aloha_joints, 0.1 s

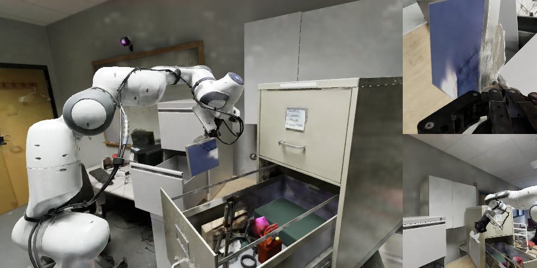R joints 21 7 -46 -92 47 96 -10, 622 -67 537, 29 60 -75, 24 71 66, 4. Camera -155 -573 764, 80 55 -23, 56 -83 -5
[0.372, 0.120, -0.807, -1.610, 0.812, 1.677, -0.179, 0.04]

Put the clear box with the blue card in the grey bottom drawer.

[0.434, 0.261, -0.745, -1.454, 0.765, 1.718, -0.143, 0.00]
